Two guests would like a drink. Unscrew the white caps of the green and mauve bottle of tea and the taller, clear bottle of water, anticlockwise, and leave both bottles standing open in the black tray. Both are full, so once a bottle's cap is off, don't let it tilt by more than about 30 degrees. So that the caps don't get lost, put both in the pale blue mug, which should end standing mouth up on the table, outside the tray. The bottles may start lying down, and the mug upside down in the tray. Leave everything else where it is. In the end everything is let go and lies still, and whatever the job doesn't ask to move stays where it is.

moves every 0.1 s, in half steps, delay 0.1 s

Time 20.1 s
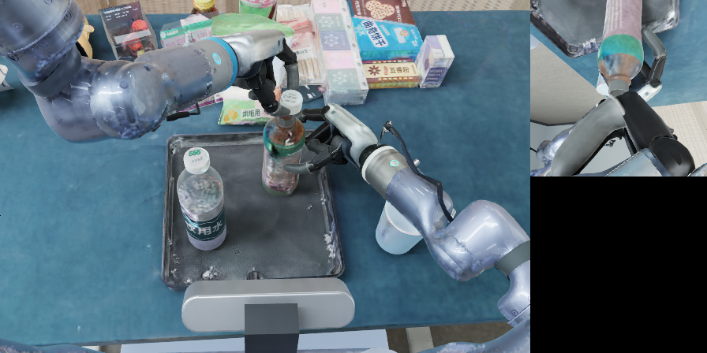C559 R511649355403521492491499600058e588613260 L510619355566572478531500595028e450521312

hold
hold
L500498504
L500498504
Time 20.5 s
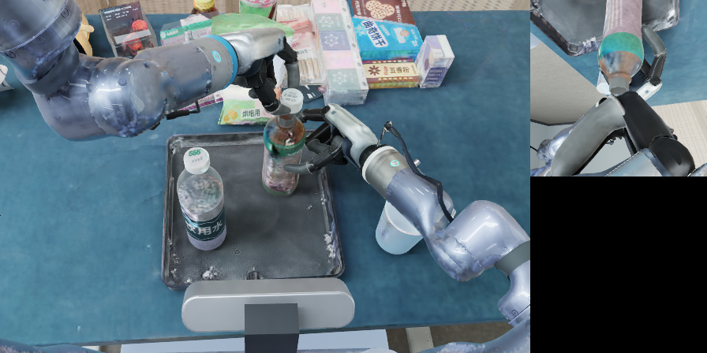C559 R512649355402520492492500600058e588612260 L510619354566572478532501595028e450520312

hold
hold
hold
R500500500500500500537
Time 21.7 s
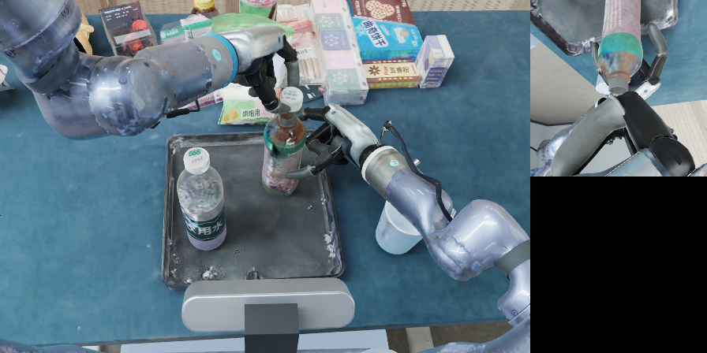C559 R512649355403521492492500600082e590611261 L510619355566572478531500595028e450520312

R580486496504494492506
R601478486507488484506
R610480468510480468507
R603482454512470457506
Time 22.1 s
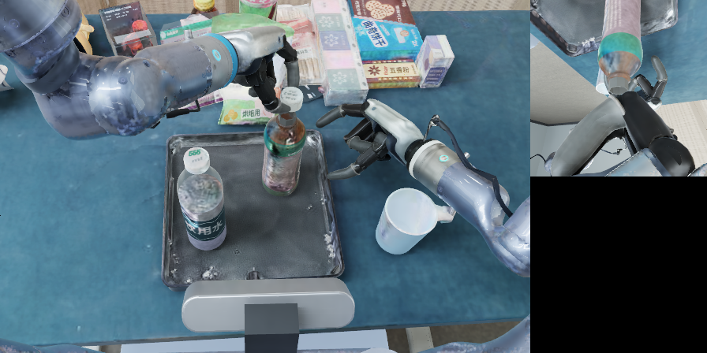C559 R529646353406530487486498599086e603598260 L510619355566572478531500595028e450520312

R603490446513468455508e567372490
R607494446510470457507
R611508446510470457508
R611514452508474464506
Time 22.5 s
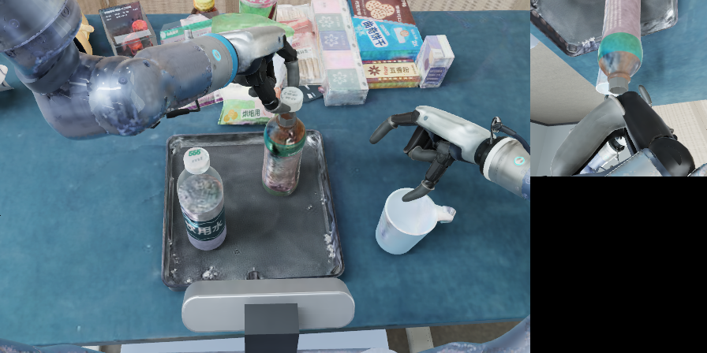C559 R554644341427562471461497592094e615575256 L510619355566572478531500595028e450520312

R570526460505484478505
R526534467503492490500
R501522482
R500508494
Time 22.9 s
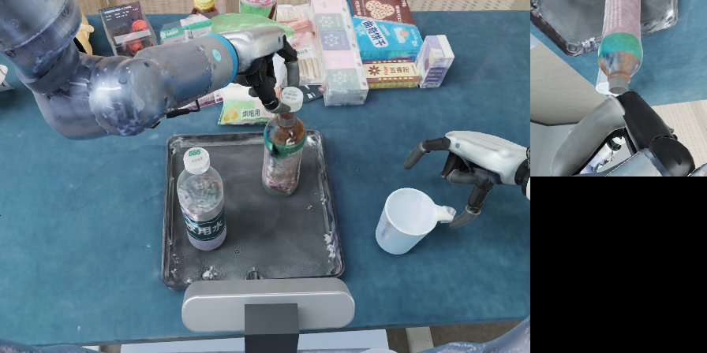C559 R564649335437570467454500589096e616571251 L510619355566572478531500595028e450520312

hold
hold
R484516493
R471530486
R467536482500500500495
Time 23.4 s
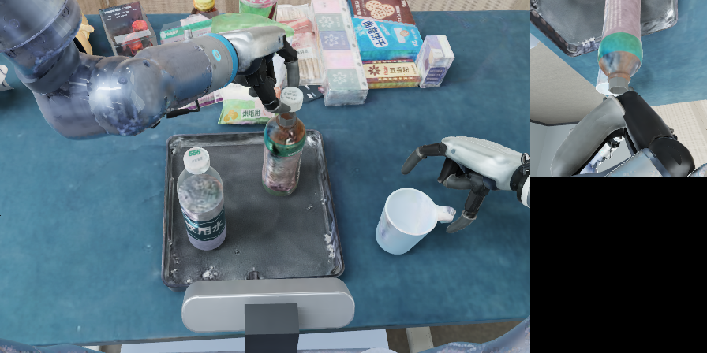C559 R562651334437571467454500589096e615573250 L510619355566572478531500595028e450520312

R473532484500500500495
R484518491498502500460
R494506498500502500460
R500500500500500500460
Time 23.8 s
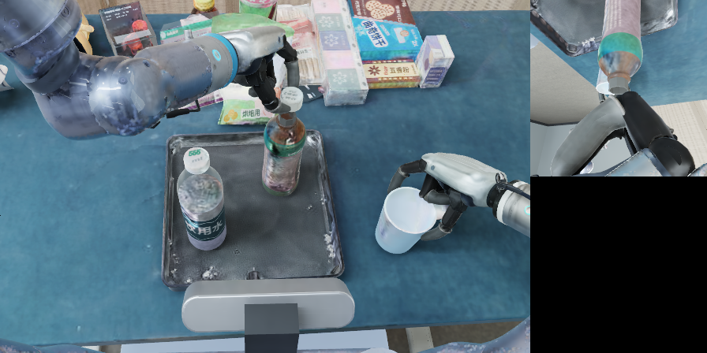C559 R558656332437571468454500589072e613578249 L510619355566572478531500595028e450520312

R500500500500500500460
R500500500500500500460
R500480500
R500460500
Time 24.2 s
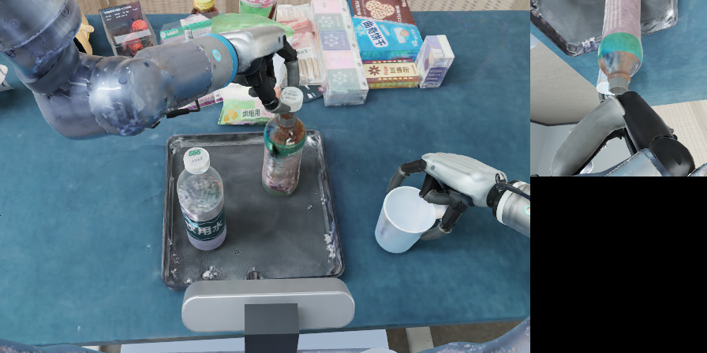C559 R557655331437570467454500589073e614576249 L510619355566572478531500595028e450520312

R502452502
R504454502
R502472500
R502492500
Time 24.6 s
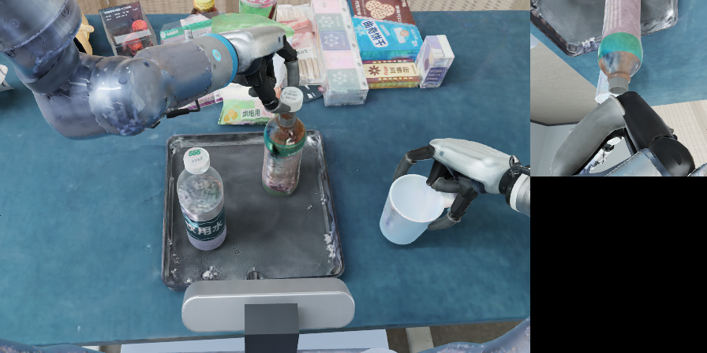C559 R557647332437571467454500589073e616570249 L510619355566572478531500595028e450520312

hold
hold
R495492510494504496490
R489486521489508489490
R478472541479514479490
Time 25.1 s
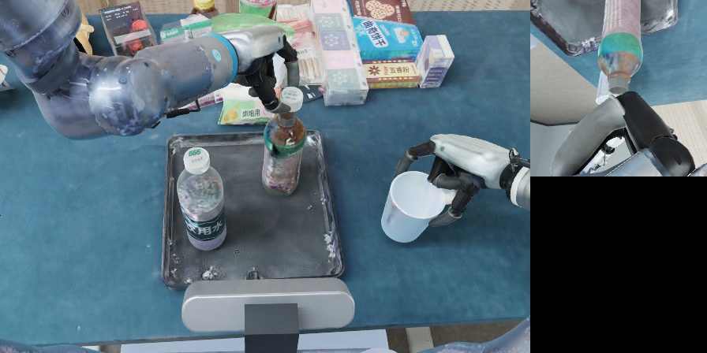C559 R556645334438571466456505590073e615562259 L510619355566572478531500595028e450520312

R473462553471522472490
R473454557474522468490
R475456553476524467490
R473452549478526469490 L508494506492498492490
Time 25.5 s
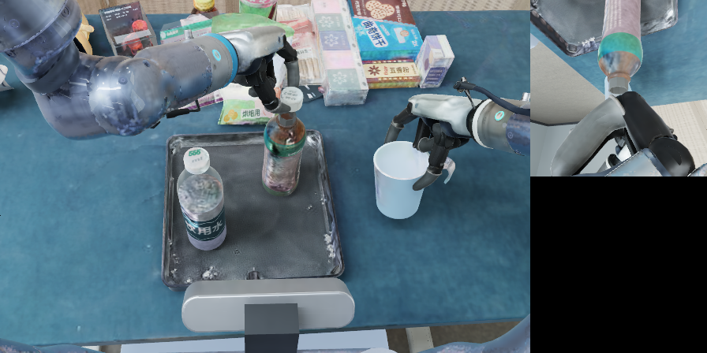C559 R550637344447575461476531592073e606540289 L510619355566572478531500595028e449520312

R471450544480526469490 L515486513485494483490
R467444544478530467490 L526478530470488470490
R460440542478532467490 L538476538458482460490
R456438538478532467490 L533474548452478455490
